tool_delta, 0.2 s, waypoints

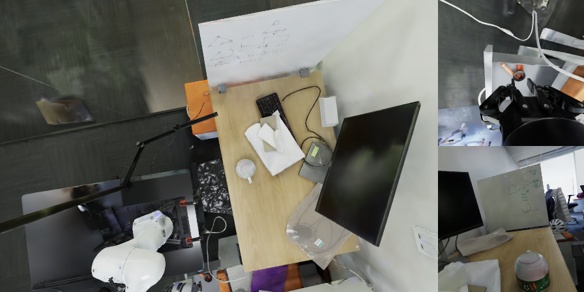R -168 1341 -946, 28 95 -12, 90 -22 36, 40. Camera 1142, -1 100 4, 100 1 0

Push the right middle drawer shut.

R511472474487489489474
